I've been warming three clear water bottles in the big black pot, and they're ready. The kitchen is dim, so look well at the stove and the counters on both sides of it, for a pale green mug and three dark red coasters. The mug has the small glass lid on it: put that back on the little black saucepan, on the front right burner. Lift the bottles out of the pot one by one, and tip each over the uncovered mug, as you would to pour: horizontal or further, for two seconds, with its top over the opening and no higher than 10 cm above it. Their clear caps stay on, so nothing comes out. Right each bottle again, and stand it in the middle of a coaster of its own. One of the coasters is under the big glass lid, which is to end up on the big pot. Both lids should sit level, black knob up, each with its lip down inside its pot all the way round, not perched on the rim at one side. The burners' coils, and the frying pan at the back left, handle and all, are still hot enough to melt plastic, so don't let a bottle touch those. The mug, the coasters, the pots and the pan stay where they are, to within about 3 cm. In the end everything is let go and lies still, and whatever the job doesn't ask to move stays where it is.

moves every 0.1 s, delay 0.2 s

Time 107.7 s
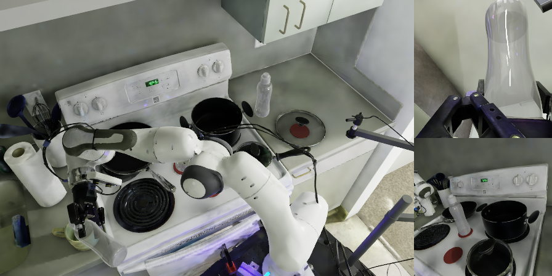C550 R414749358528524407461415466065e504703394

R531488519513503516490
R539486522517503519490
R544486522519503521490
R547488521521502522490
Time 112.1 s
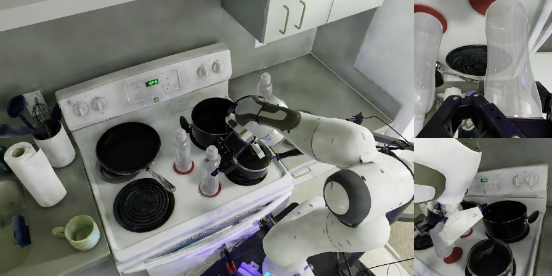C550 R504752425434569471537497407065e591654345

R494502517504500499490
R494500517504500499490
R494498517505500499490
R494497517505500500490
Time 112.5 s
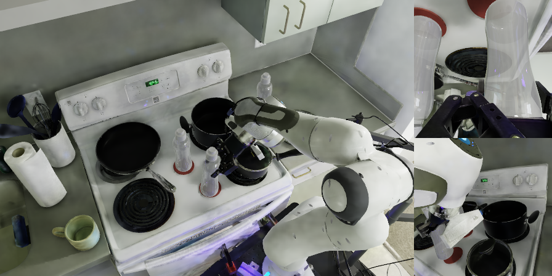C550 R504754425434569470538496407065e590654347

R495496515504500500490
R496496512
R497498508
R499499504
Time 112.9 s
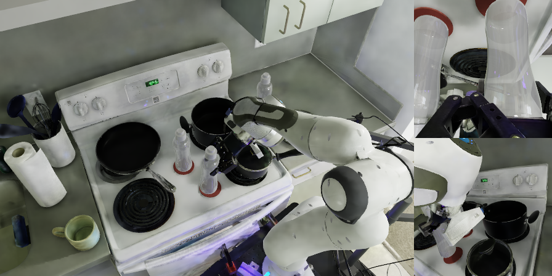C550 R503754428434570473537500407065e589653348

hold
hold
hold
hold
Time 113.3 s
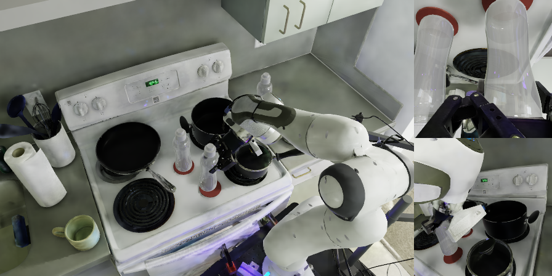C550 R503753430434570474537500407065e589653349

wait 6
R502502498
R504505498
R504505498
R504508498
R504510498
R504510498
R503511499
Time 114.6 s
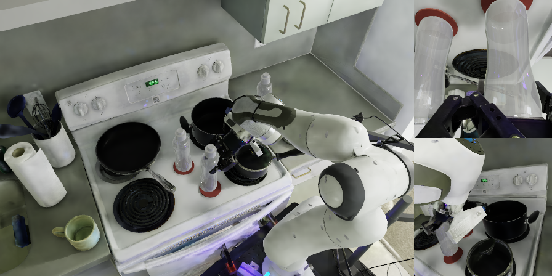C550 R503754429434570473538500407065e589653349

R502512501
R502511501
R501511502
R501509502
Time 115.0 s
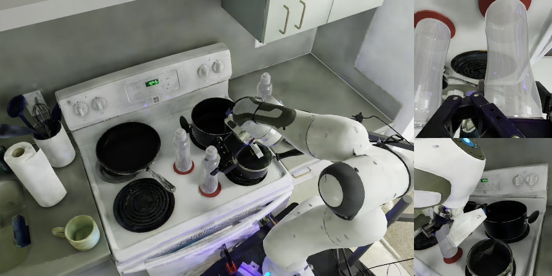C550 R504756429434570473538500407065e589653349

R501508502
R501506501
R501506501
R501505501500501499524
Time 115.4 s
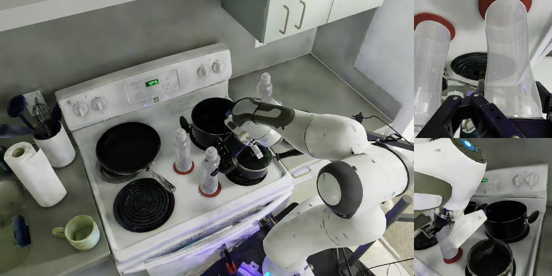C550 R504757429434570473538500407065e588653350

R501505501500501499524
R501505501500501499524
R501504501500500499518
R501504500500500499509
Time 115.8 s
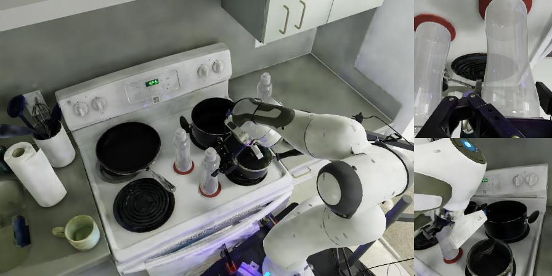C550 R504757429434570473537500407075e588653350

R500504499
R500503499
hold
hold
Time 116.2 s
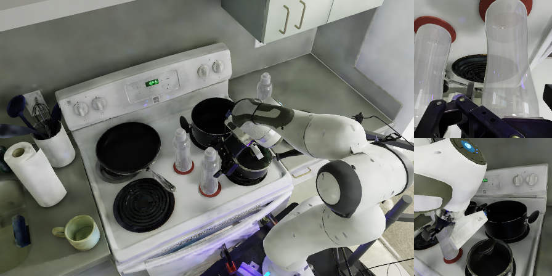C550 R504758429434570474537500407089e588653350

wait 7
R505494502
R510489504
R519479508
R528470511
R535467514499501499500
R539468516498502497500
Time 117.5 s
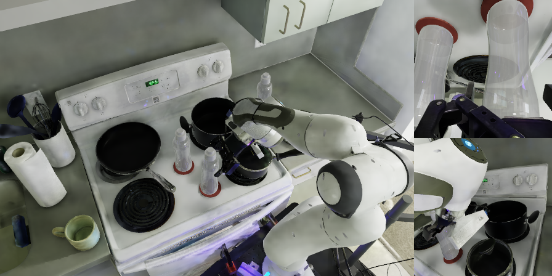C550 R506757431434571475537501407089e588653350

R540474518497503494500
R540480519497504492500
R540486521496506491476
R541490523496507490476
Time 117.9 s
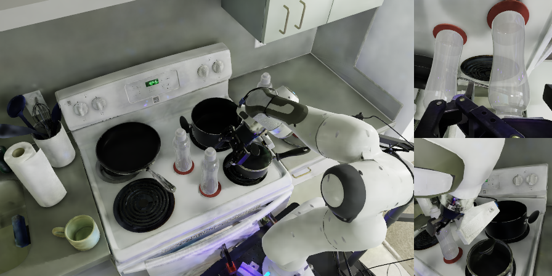C550 R515750437434572478535503406089e590654346

R542494525496507489479
R543497527496508488489
R543500528495508487500
R543501529495509487500
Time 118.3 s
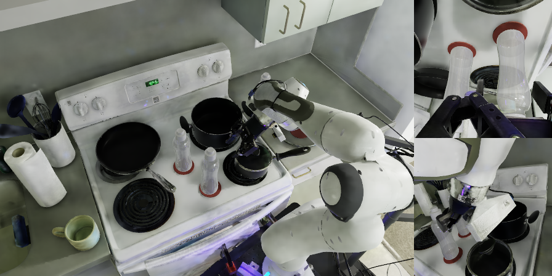C550 R527747445439577484527501404064e589654346

R544502530495509487500
R544503530495509487500
R545504530495510487500
R545504531495510487500
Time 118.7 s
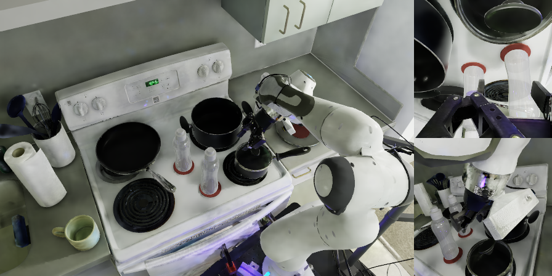C550 R536748453445582488519499402064e587653349

R546505531496511487500
R546505532496511487500
R547505532497511487500
R547505533497511487500
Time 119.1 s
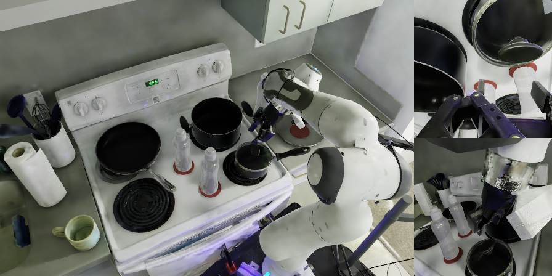C550 R548749461452587491510496401064e584652354

R547506533497512487500
R548506532497512488500
R548506532497512488500
R549506532497512488500
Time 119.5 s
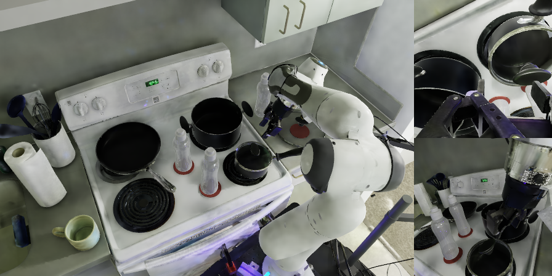C550 R559751470459591495500495400064e582651359

R549505532497512487500
R549505531497512487500
R549505531497512487500
R549505531497512488500
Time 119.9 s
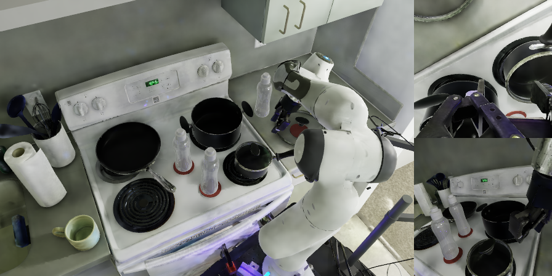C550 R571752478467594499490495401064e579651366

R549504531497512488500
R550504530497512488500
R549504530497512488500
R548504530497512488500
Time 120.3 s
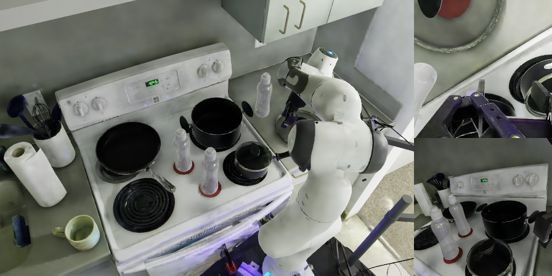C550 R583754486476597501480496402064e577652373

R547504529497512488500
R547504529497511488500
R544504527497511488500
R541504524496510489500
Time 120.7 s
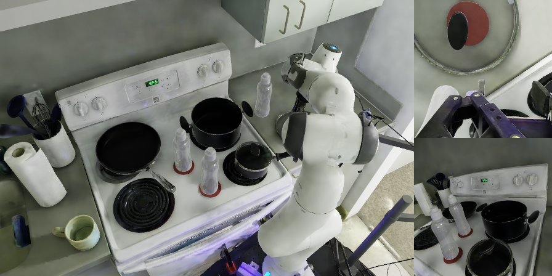C550 R595755494484599503470498405064e575654381

R533503519496509491500
R529502516496508492500
R526501513497507493500
R524500511497506494500
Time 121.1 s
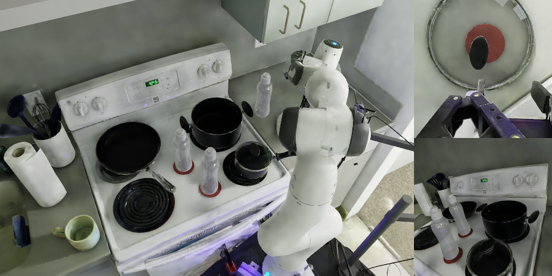C550 R603756500491600503463500407064e574656388

R522500509497506494500
R518500506497505495500
R517500505496505495500
R516500504496505495500
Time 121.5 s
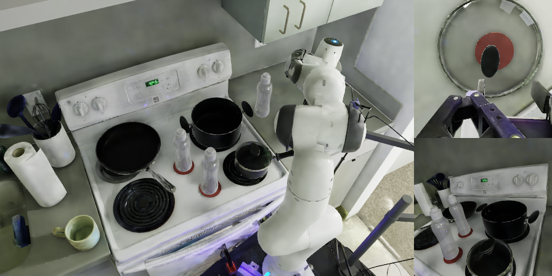C550 R608756503495600503461501408064e573658392

R517500504496505495500
R517500504496505496500
R515499502496504496500
R513499500496504497500
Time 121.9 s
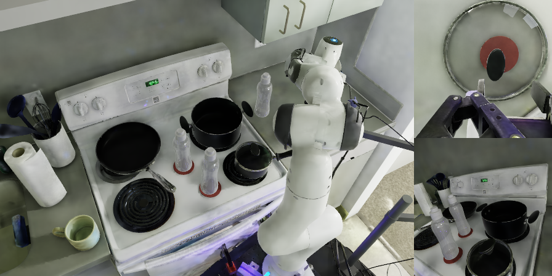C550 R610757505497600503459502409064e573659394

R510499498496504497500
R509498497496504498500
R508498496496503498500
R508498496496503498500
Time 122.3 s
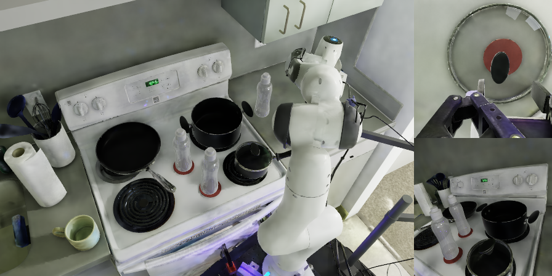C550 R611757506498600503458502409064e572660395

R507499497497503498500
R505499498498502499500
R502500499
hold
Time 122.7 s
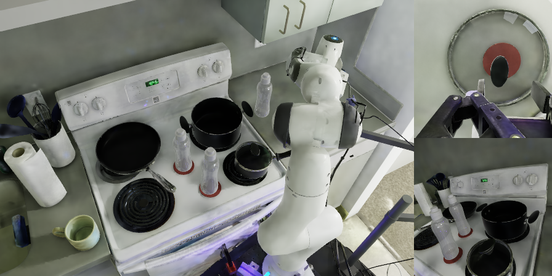C550 R613756506500600501456501410064e572660396

hold
hold
hold
R495507502
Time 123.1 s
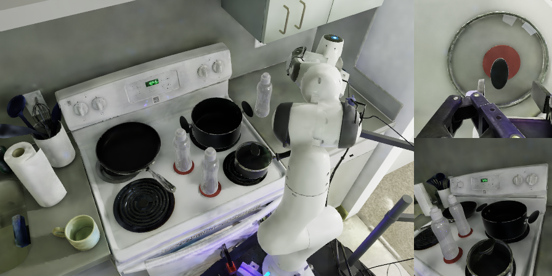C550 R613756505500600500455500410064e572661397

R492514504
R491527505
R491537506500499500500
R493532506
R494533506
R495531506504500502500
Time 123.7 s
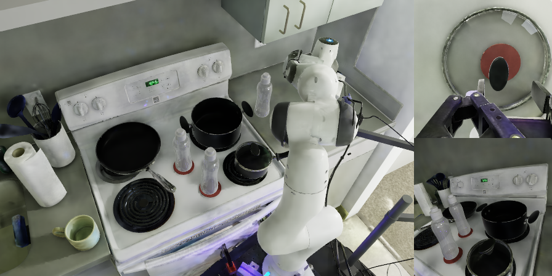C550 R611762506501600497456498410064e571662399

R495529505504500502500
R496521504504500502500
R496519503504500503500
R496516504505500503500
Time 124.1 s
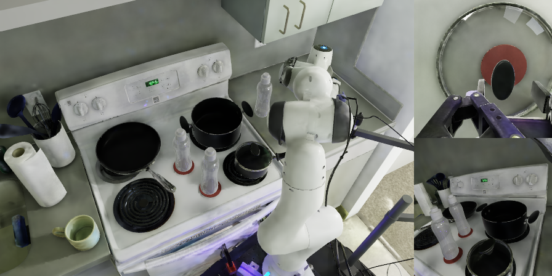C550 R611771506502600496457497410064e570664403

R496516503505500503500
R497515503505499503500
R497515502504499503500
R497514502504499503500
